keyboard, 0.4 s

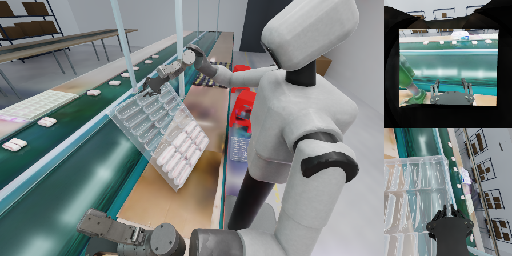R -221 308 648, -81 50 -31, -58 -75 30, 12. L -294 485 132, -96 26 10, 10 0 99, 72. Camera 684, 0 62 79, 100 0 0

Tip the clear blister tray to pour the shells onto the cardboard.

R> a9 r19 s43 i2 q6 j4 x12
